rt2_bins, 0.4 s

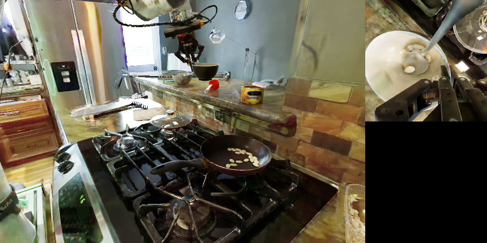R 706 169 297, 21 -9 -97, -66 72 -21, 6. Camera 176 -518 395, 52 77 -37, 82 -57 -2

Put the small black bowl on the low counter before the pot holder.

0 126 129 129 128 127 129 254
